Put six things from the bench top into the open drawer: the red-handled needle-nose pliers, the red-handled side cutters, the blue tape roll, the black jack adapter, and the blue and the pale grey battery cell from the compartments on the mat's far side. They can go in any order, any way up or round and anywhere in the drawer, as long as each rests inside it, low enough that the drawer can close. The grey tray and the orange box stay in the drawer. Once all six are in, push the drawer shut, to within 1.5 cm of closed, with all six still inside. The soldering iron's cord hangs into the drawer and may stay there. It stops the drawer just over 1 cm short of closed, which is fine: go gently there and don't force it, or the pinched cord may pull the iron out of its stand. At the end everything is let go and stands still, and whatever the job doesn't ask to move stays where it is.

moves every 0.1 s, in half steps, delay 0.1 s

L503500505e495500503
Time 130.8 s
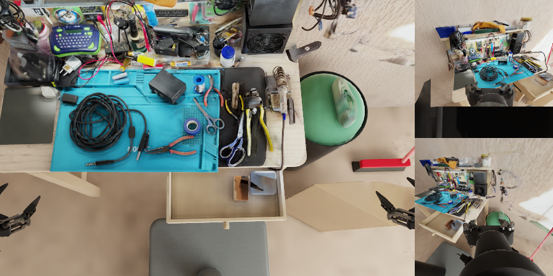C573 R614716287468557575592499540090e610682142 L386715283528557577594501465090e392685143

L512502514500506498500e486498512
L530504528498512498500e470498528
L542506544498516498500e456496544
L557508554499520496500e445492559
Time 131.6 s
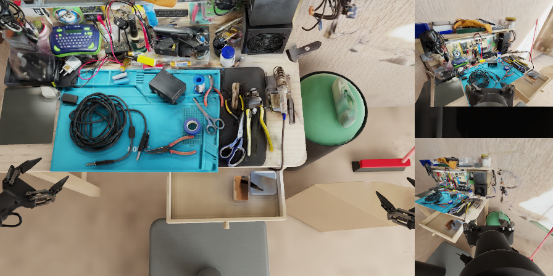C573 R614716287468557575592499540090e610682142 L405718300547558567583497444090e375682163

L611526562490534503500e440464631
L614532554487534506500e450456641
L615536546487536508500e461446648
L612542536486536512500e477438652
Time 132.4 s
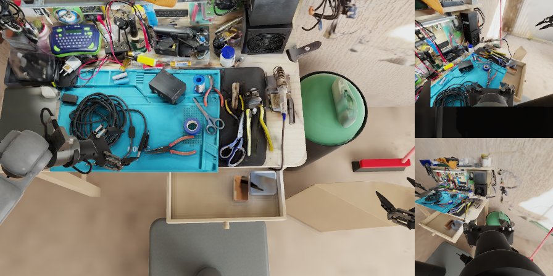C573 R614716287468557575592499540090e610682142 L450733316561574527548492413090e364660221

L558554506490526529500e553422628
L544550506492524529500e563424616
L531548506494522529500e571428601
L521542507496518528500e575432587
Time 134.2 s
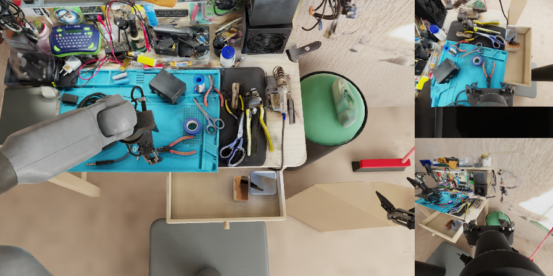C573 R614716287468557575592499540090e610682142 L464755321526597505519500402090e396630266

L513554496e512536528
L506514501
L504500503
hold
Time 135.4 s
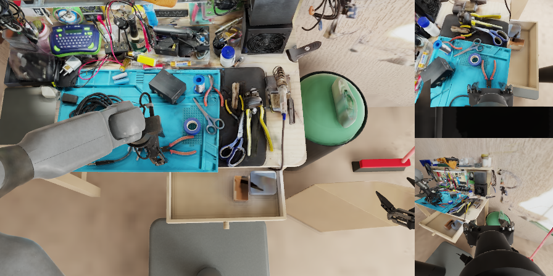C573 R614716287468557575592499540090e610682142 L467764321526597504518499402071e399636272

L498500500500500502460
L500500500500500500460
L500500500500500500463
L500500500500500500479
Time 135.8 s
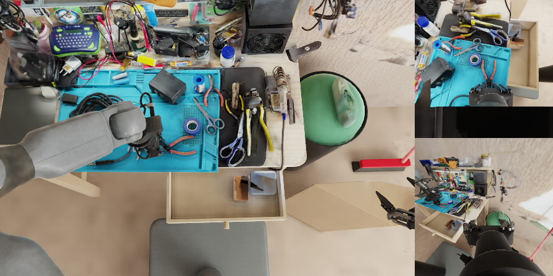C573 R614716287468557575592499540090e610682142 L467765321525597504518500402021e399636272

L498500500500500500482
L498500500500500500482
L500500500500500500482
L500480500
L500460498
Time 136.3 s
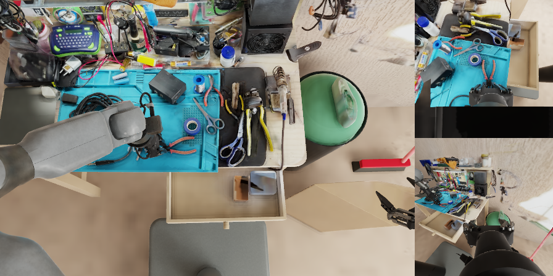C573 R614716287468557575592499540090e610682142 L467764321525597504518499402019e399635271

L515434478500508500490
L531420454500518500490e522418471
L543418437502528498490e533408468
L540424431502532500490
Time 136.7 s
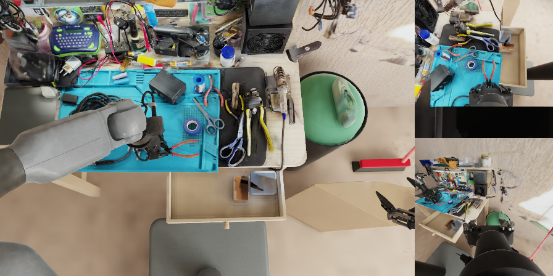C573 R614716287468557575592499540090e610682142 L470752315526597502510499401019e400626267

L539434425500534502490
L545434425500534500490
L547434424500534500490e527440463
L545436423500534500490e531440464
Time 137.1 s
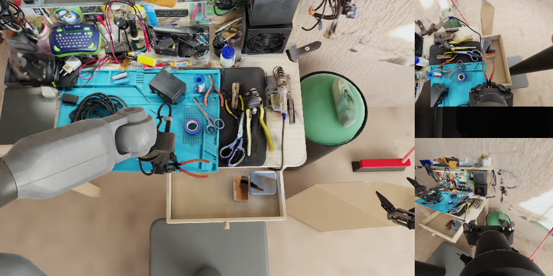C573 R614716287468557575592499540090e610682142 L478738301525597496487499401019e404613260

L545438421502536500490
L545440423502534500490
L529462452500522500490
L510486485500508500490
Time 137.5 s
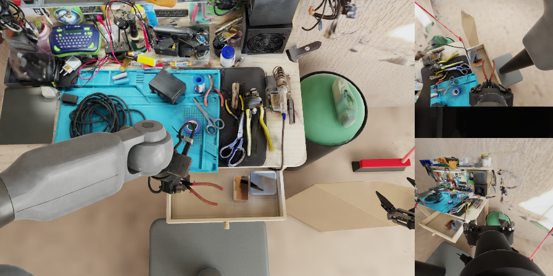C573 R614716287468557575592499540090e610682142 L487727286523597490465499406019e409604254

hold
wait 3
L501516506e505506511
L502558516500498500490e517522539
L501612524498496500490e532544573
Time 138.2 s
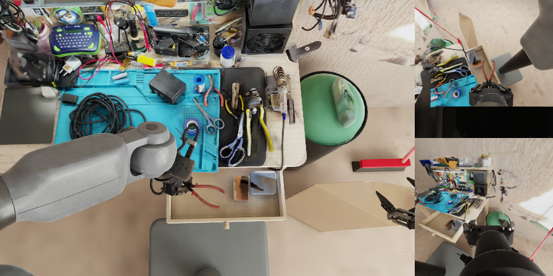C573 R614716287468557575592499540090e610682142 L488728287523597490464500407019e411605256

L497660520e545570599
L495688507e554592608
L494694487e556606603
L494678471e553608586
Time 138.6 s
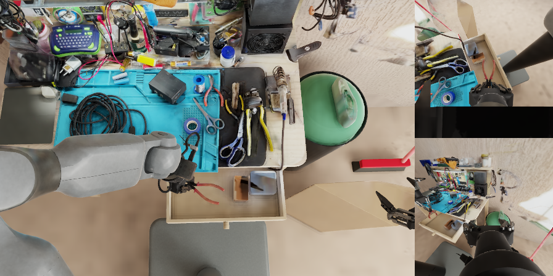C573 R614716287468557575592499540090e610682142 L488760291524597491465500406019e419619273

L495644463498502500490e544594563
L498590469e527562536
L498536484e512526514
L500508498
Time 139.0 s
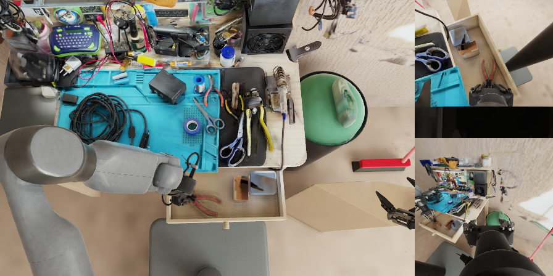C573 R614716287468557575592499540090e610682142 L487784285524597490464499407019e427634285

hold
hold
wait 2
L502500500500500500514
L502500500500500500513
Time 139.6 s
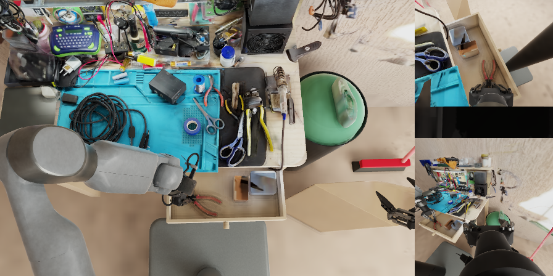C573 R614716287468557575592499540090e610682142 L487785285524597490464499407019e427635285

L500500500500500500512
hold
hold
hold
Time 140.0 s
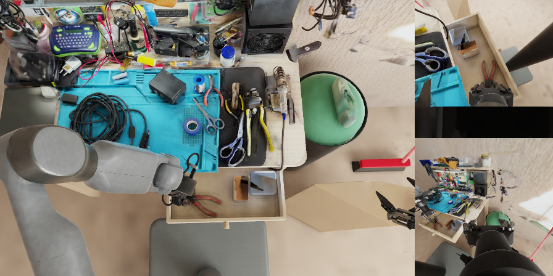C573 R614716287468557575592499540090e610682142 L487785285524597490464499407031e427634285

hold
L500480500
L500460500
L501430510502506502500e468458471
L500414518504510503500e467448463
L506410541508522503540
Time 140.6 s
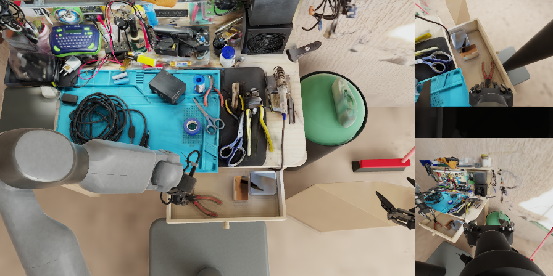C573 R614716287468557575592499540090e610682142 L487775286522597489462498408031e425629282

L503418555509534507540
L502428575513536508534e511462479
L501434583513536508515e502478486
L503462553508520503505
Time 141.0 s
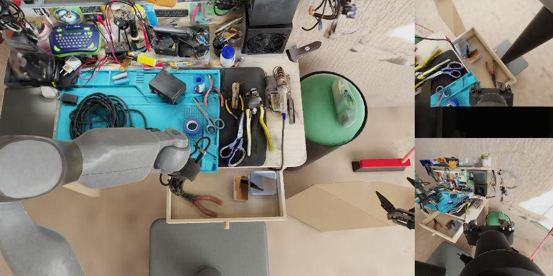C573 R614716287468557575592499540090e610682142 L487760296515598490441501419072e425619277

L505484525
hold
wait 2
L505498509500504500500e503504505
L517496537502516498500e504516513
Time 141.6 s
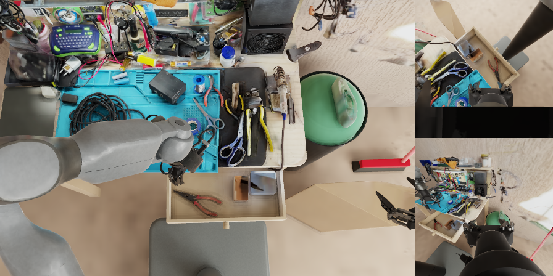C573 R614716287468557575592499540090e610682142 L487757301514599492436502423075e425619276

L530492575506532499500e509534523
L530486605510540499500e510548532
L519482626512544504500e509554534
L499482635513542510500e511558534
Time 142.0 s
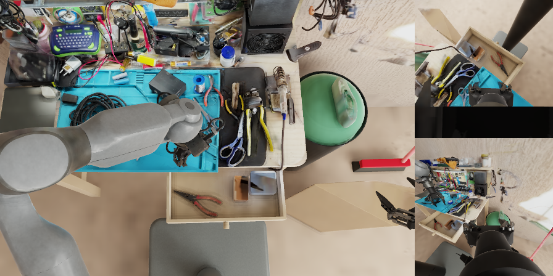C573 R614716287468557575592499540090e610682142 L491755316511599493419505442075e427625280

L484484629514534514500e512556530
L475486608512524514500e509546521
L481490568507514509500e506530513
L494496529503504505500e503514506
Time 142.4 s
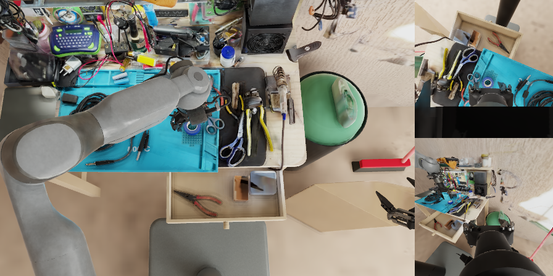C573 R614716287468557575592499540090e610682142 L487752338500600499407500462075e428634285

L501500508
hold
hold
hold
